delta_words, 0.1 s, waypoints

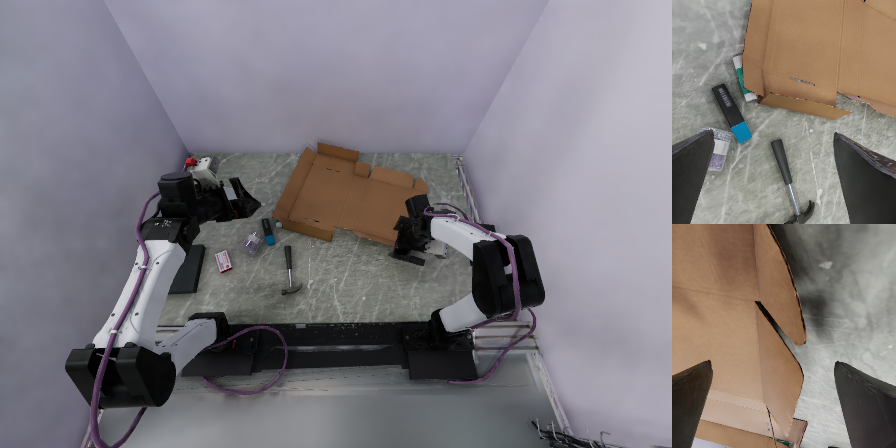R 220 817 425, -2 97 23, -24 22 -95, 90. L -240 619 432, 36 50 79, 90 -41 -15, 90. Camera 855, 2 86 52, 100 -2 0

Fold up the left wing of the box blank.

R right 1 up 2 away 2 tipnear 1 close 41 L right 0
